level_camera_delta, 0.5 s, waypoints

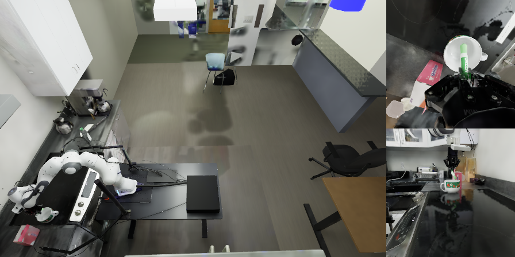R -1326 1715 546, 5 99 -13, 91 2 42, 17. Camera 1877, 0 75 66, 100 0 0

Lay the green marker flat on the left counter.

R556489458504558480483
